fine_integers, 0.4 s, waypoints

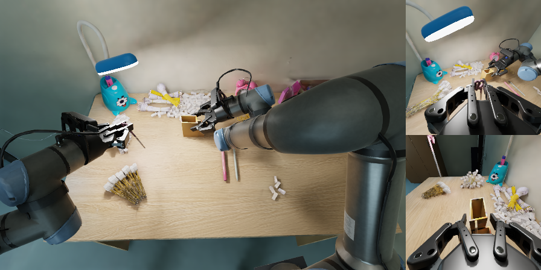R 609 -132 84, 18 82 -54, 98 -22 0, 62. L 515 87 247, 68 -57 -46, -60 -79 11, 22. Camera 104 -62 775, 53 -12 -84, -20 -98 1
60872,-13235,8355,-18138,-14574,-9958,6181,51458,8706,24659,22779,-6798,13298,2167

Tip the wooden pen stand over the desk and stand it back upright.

60066,-16044,12447,-22238,-16162,-6160,6198,51449,8712,24661,22763,-6814,13295,0
